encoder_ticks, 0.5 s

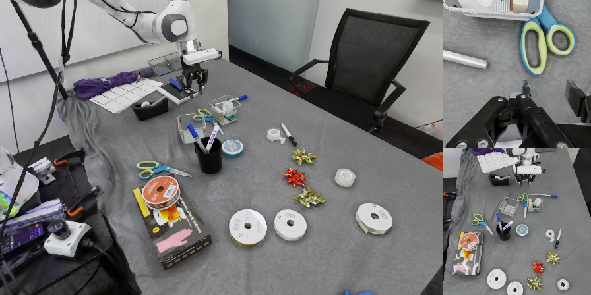R joints 15 49 -3 -82 -10 126 -71, 692 120 85, -4 -20 -98, -100 2 4, 46. Camera 264 -721 618, 40 62 -67, 82 -57 -5
2223,2606,2010,1116,1932,3477,1238,46

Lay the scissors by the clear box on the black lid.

2249,2633,1977,1109,1894,3508,1282,46
